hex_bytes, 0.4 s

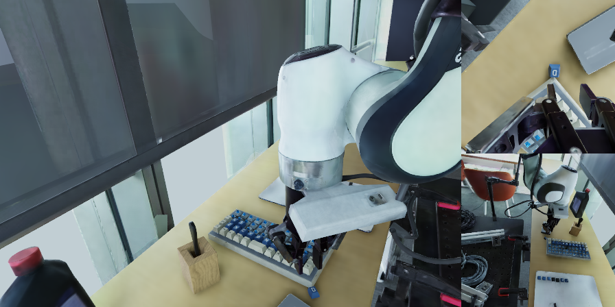R 99 379 360, 1 100 0, -97 1 -23, 32. Camera 450, -4 41 91, 100 9 0

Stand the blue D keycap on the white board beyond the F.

82E7668EA7FA80685EA27
